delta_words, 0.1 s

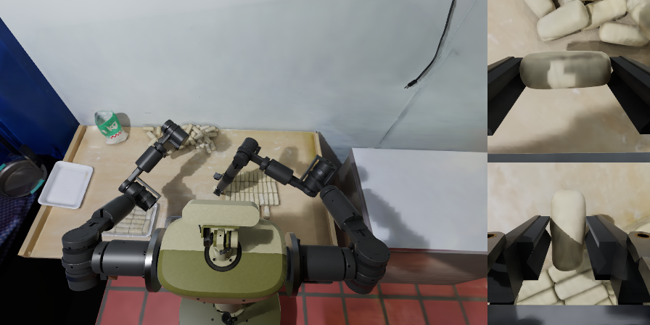R -91 1134 582, -30 95 13, 43 1 90, 29. L -357 1136 794, -21 94 28, 79 -1 61, 64. Camera 1218, 2 84 54, 100 -2 0

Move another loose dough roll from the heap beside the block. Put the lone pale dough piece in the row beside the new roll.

R right 63 up 2 near 20 cw 13 tipright 1 open 1 L right 39 down 2 near 36 cw 9 close 1
